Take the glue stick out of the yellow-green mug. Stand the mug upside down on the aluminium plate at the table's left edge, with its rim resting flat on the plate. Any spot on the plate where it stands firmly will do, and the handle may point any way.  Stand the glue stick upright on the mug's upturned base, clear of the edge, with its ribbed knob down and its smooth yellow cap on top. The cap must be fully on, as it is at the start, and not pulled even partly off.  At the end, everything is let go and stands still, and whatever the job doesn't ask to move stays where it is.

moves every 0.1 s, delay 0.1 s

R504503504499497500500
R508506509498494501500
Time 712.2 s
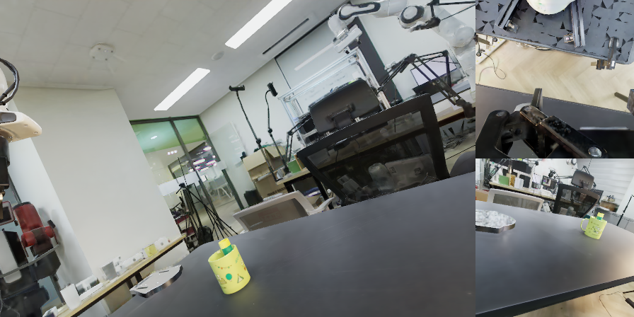C497 R390473347488597478411499546089e350401254

R518515521496485502470
R528522532494477502470
R541531546490467502472
R549538557487460503483
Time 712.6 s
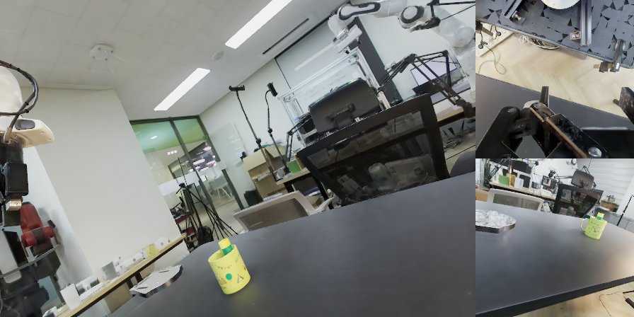C497 R396479352492596473404501529066e356397263

R555543566485456502493
R557545571484454502500
R558546573484454500500
R557545574484453499500
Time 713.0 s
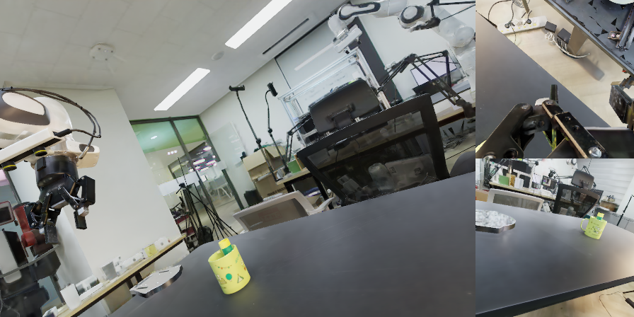C497 R412492369508591460401502484058e369391288

R557544574485453497500
R556544573486453496500
R556543573488453494500
R556543572489454493500
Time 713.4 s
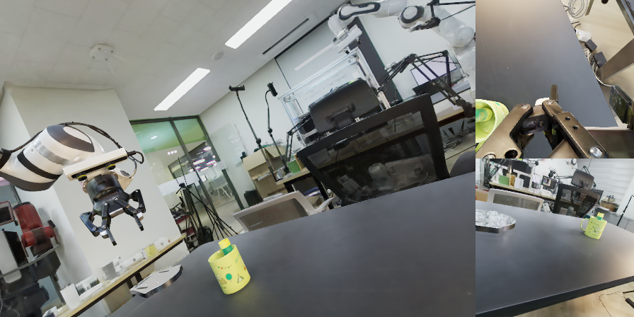C497 R429505389534584457420502440058e380395312

R555543571490454492500
R554543570491454491500
R549539563492459491500
R544535556494464492500
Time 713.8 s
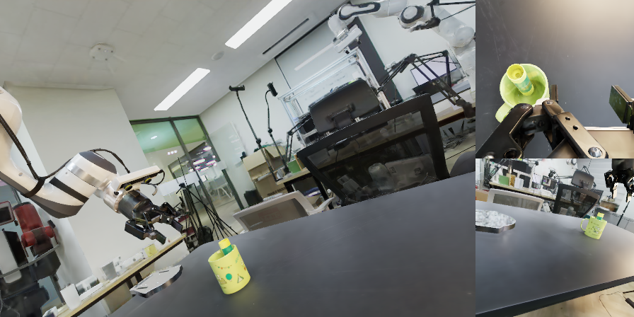C497 R444518408560575472456502410058e386401327

R534525542496473494500
R526516532497480496500
R516507520498487498500
R509501513499492499500
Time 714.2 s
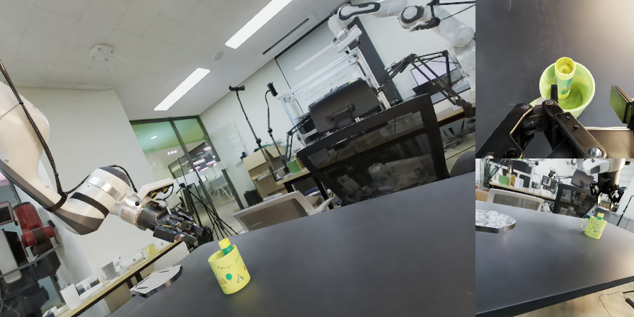C497 R452525417568571483476500403058e390406334

R505498509499495500500
R503497506500497500500
R503498505
R503499504
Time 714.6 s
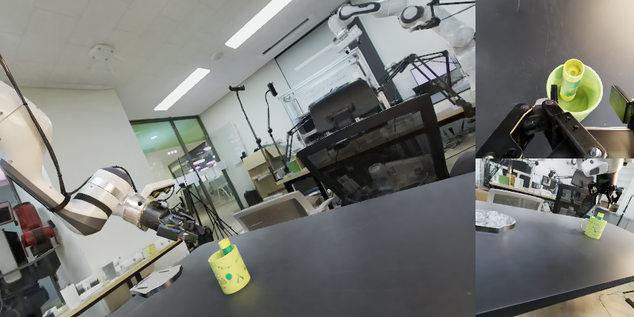C497 R453525419569571485479500402058e390407335

R503499503
R502499502
hold
hold
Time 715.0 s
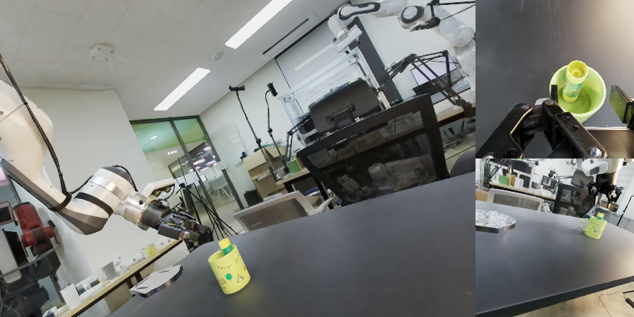C497 R454525420569571486481500402058e390407335

hold
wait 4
R503503499
R505506498
R512513496
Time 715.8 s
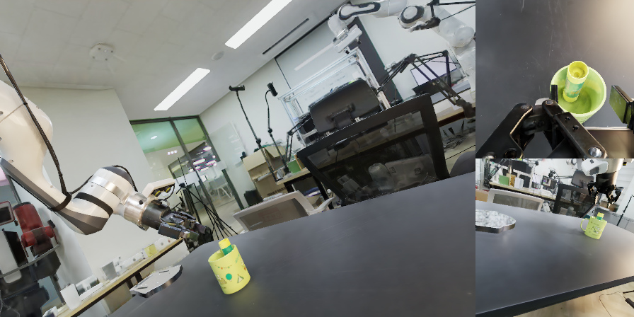C497 R454525420569571486481500402058e390407335

R518519495
R524526493
R527531492
R526530494
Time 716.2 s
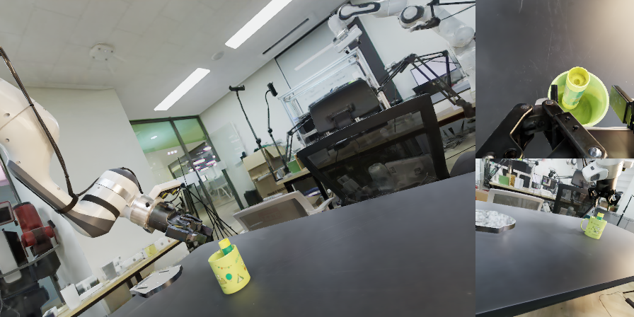C497 R460531418570570486483498402058e392409337

R523527496
R517520499
R511514501502502500500
R506509502502502500500
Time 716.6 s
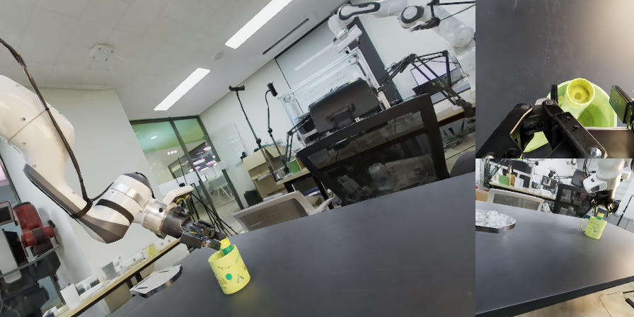C497 R466537416569571486483497402058e396412339

R504506502503502500500
R502504502503502500500
R502503501503502500500
R501503500503502500500
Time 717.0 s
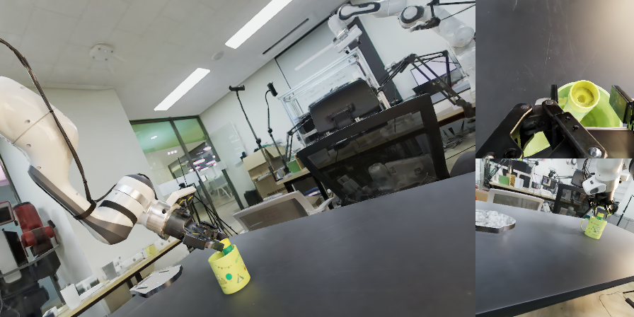C497 R467538416569571486483498402058e396413340

R501503500502502500500
R501503500502502500500
R501503500
R500502501
hold
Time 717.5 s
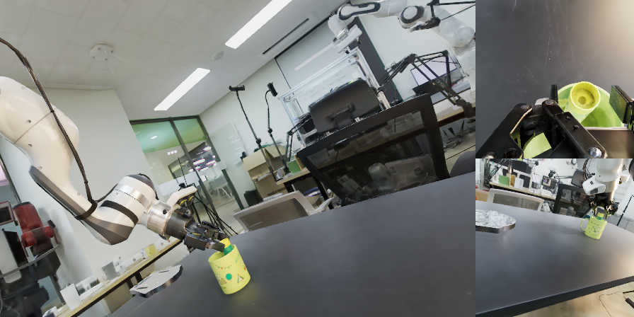C497 R468539416569571486481499402058e397414340

hold
hold
hold
hold
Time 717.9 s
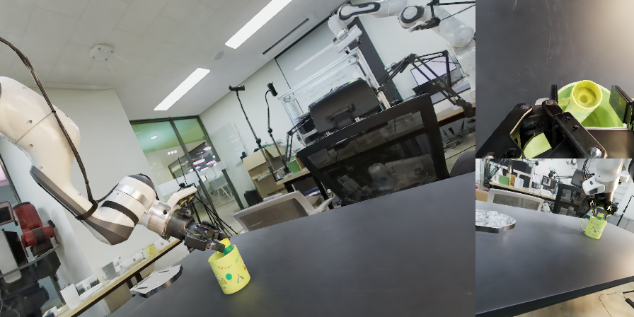C497 R467539417569571486481500402058e397414340

hold
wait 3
R500499499500500500460
R500499499500500500460
R500499499500500500460
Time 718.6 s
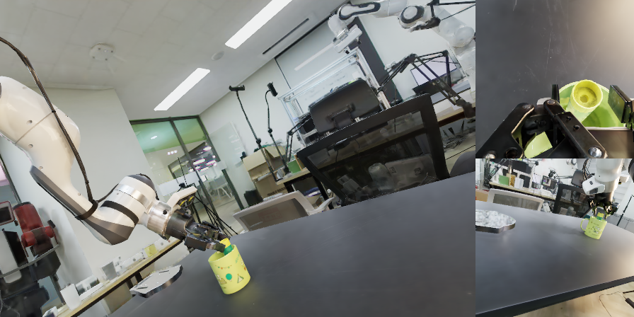C497 R467539417569571486481500402051e397414340

R500499499500500500460
R500499499500500500465
R500499499500500500471
R499494499500500500471
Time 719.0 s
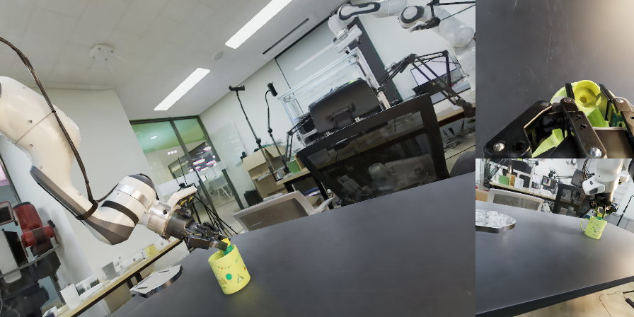C497 R467539417569571486481500402030e397413340

R498489499500500500471
R496474499
R495459499
R492437497
R490421494
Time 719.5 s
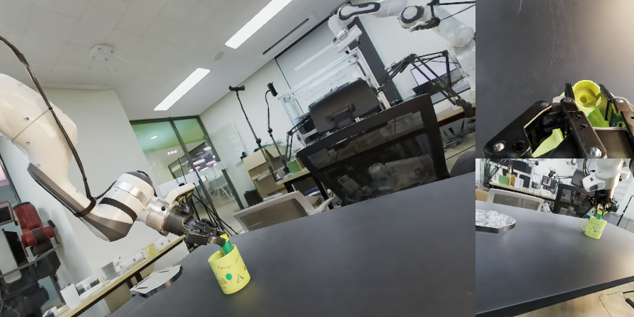C497 R467534418570571488481501402030e396412338

R484418492499501506490
R479420490499501510490
R468441491501502520490
R460461494503503527490
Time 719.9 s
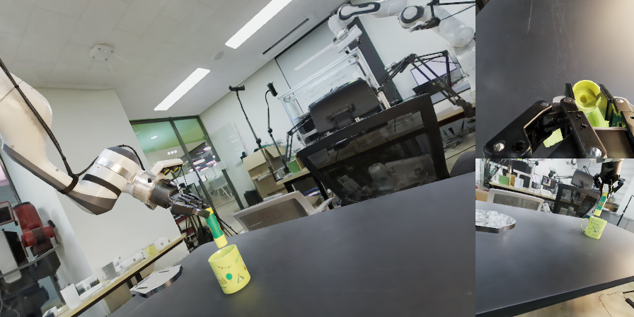C497 R464512421566574488480502402030e392404330

R448490500505504534490
R441509506507505539490
R433526513509505542490
R430534519511504543490
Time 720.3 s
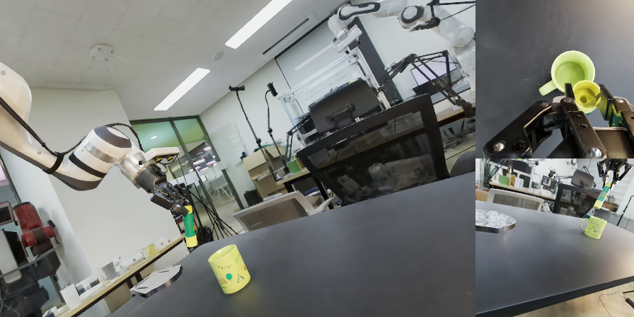C497 R446509421531595491471500404030e391400323

R430540524513504542490
R432545526514504541490
R434552525515504539490
R437557524516505538490
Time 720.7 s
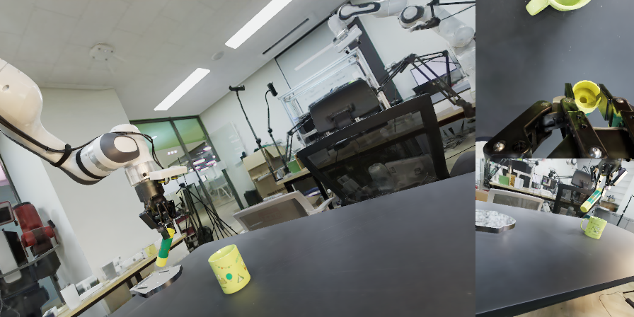C497 R427519427494600500466498406030e394402325

R439562522516505536490
R442565522517505535490
R447565521516505532490
R452564520515505529490
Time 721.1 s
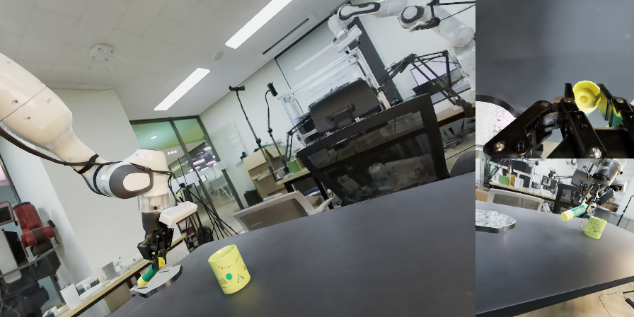C497 R406539433454587517461498408030e406411331

R462560518513505523490
R471555517511504518490
R483544515509503512490
R491535515507502507490
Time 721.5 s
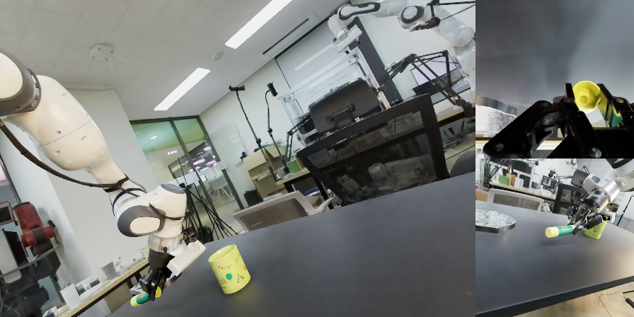C497 R395557434438574526458497409030e418424336

R497524513505501503490
R500516511504501501490
R500509509504501500490
R500506508503500500490
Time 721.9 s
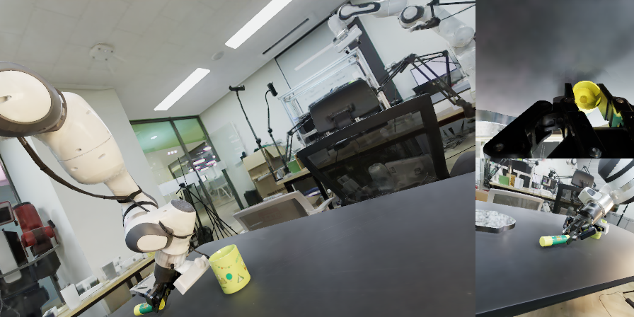C497 R395563436436571528457497410030e422431339

R499503506
R499503505
R499503504
R499503503
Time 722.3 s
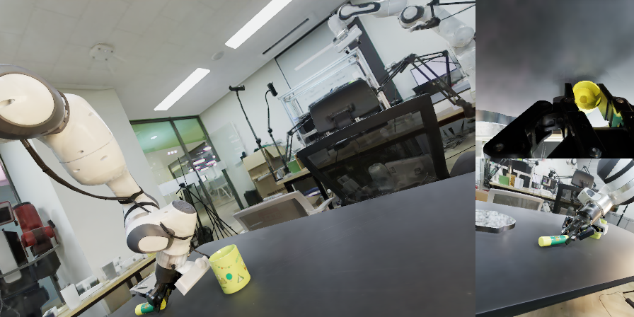C497 R395563437436571529457498410030e422432339

R499503503
R499502502
R500502501
hold
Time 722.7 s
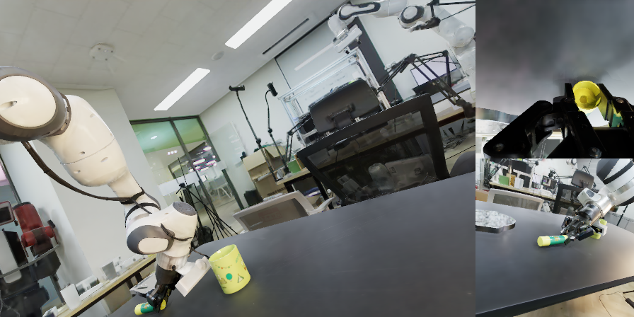C497 R394564438435570530457499409030e423432339

R502501500
R502501499
hold
hold
